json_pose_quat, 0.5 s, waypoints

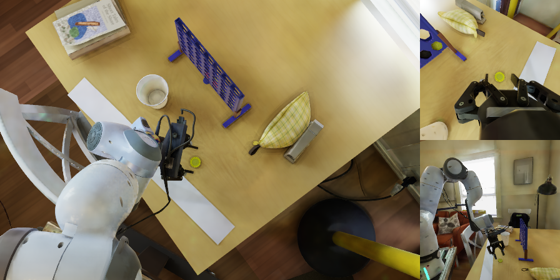R 449 19 32, 21 -59 -78, -95 -32 -1, 66. Camera 400 -70 1266, 10 6 -99, 49 -87 0
{"arm": {"position": [0.449, 0.019, 0.032], "rotation": [0.190, 0.765, -0.550, 0.276], "gripper": 0.066}}

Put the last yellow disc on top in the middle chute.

{"arm": {"position": [0.447, 0.015, 0.013], "rotation": [0.219, 0.760, -0.525, 0.316]}}
